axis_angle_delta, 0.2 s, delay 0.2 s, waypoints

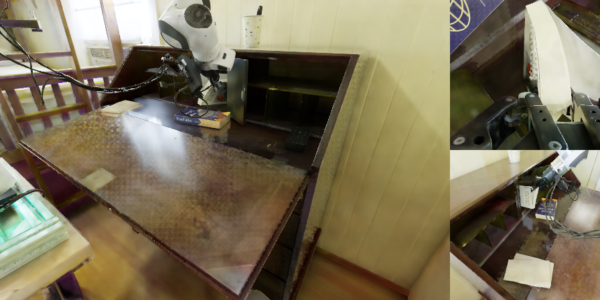R 717 -147 110, 66 36 -66, 21 75 62, 27. Camera -6 -693 294, 73 50 -47, 56 -83 0

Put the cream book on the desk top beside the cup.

position: -3.9 -0.3 3.6; rotation: 0.47 0.88 0.04 18.5; gripper: 0.0
